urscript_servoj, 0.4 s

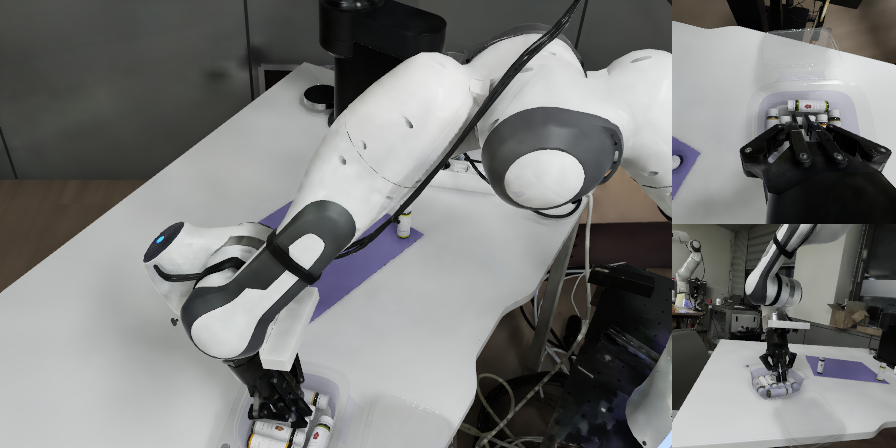R joints 27 46 -4 -96 9 112 3, 478 229 39, -48 -11 -87, -23 97 0, 17. Camera 112 762 962, 38 -66 -65, -87 -50 0
servoj([0.4753, 0.8014, -0.0739, -1.6808, 0.1558, 1.9527, 0.0567])
rq_move(206)

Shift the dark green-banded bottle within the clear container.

servoj([0.4727, 0.8458, -0.0713, -1.6515, 0.1531, 1.9644, 0.0544])
